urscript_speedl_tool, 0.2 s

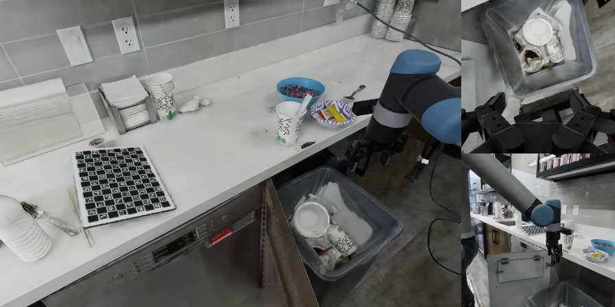R 345 501 531, -2 100 8, 98 0 20, 85. Camera 524, -3 64 77, 100 5 0

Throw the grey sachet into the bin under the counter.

halt
